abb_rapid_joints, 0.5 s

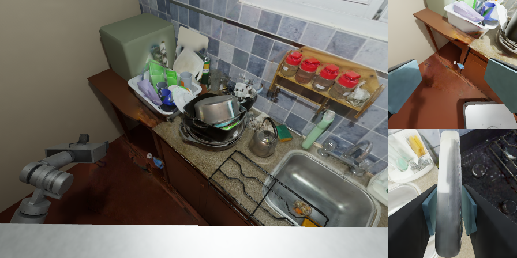R joints 62 -57 100 104 0 -73 -97, 131 -784 369, 14 -55 -83, -97 -25 0, 24. L joints -85 -88 113 -124 18 73 -20, 482 395 423, 75 0 -66, -1 -100 -1, 82. Torso joints 292. Base. Camera 72 0 1020, 64 1 -77, 1 -100 0
T_ROB_R: MoveAbsJ [62.3,-57.2,100.3,104.4,-0.3,-73.3,-97.1], vmax, fine, tool0;
T_ROB_R: g_MoveTo 23.9;
T_ROB_L: MoveAbsJ [-84.7,-88.1,112.5,-124.5,17.7,73.1,-19.9], vmax, fine, tool0;
T_ROB_L: g_MoveTo 82.0;
Set_torso [292.4];
Set_base [0.0,0.0,0.0];

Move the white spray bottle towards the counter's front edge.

T_ROB_R: MoveAbsJ [61.9,-58.2,100.2,103.9,-1.3,-72.0,-96.9], vmax, fine, tool0;
T_ROB_R: g_MoveTo 9.8;
Set_base [0.0,0.0,-0.1];
